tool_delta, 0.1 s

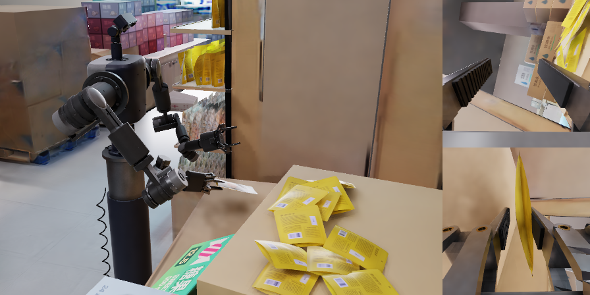R -5 870 1884, 77 35 53, 32 -94 14, 27. L 68 639 1906, 76 -37 -53, 22 92 -32, 65. Camera 988, 0 34 94, 100 0 0

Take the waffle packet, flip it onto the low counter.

R497488502501500500496 L500500500500500500501
